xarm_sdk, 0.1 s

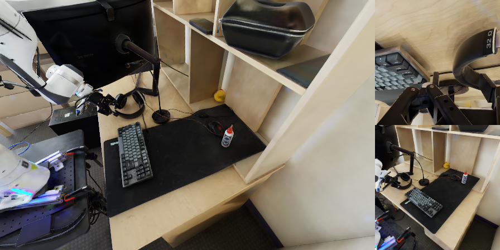R 427 236 71, 58 -30 -76, 46 89 0, 60. Camera 483 -543 672, 32 60 -74, 88 -47 0
arm.set_servo_cartesian([427.3, 236.0, 70.7, 179.6, 40.8, 152.5])
arm.set_gripper_position(581)

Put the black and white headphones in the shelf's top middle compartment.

arm.set_servo_cartesian([443.8, 235.3, 37.9, 179.5, 40.3, 151.4])
arm.set_gripper_position(577)
